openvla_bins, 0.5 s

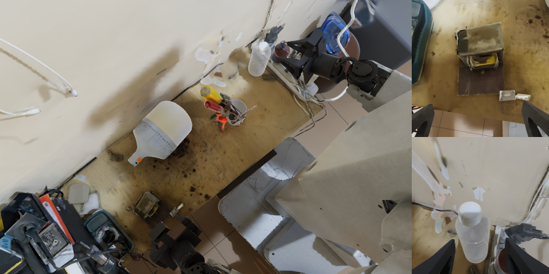R 218 -232 859, -75 -43 50, 58 -80 17, 50. L -108 257 861, -50 -29 81, 69 -71 17, 88. Camera 970, 0 -20 -98

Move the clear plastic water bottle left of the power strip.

122 132 127 127 128 125 142 128 128 128 128 128 128 255
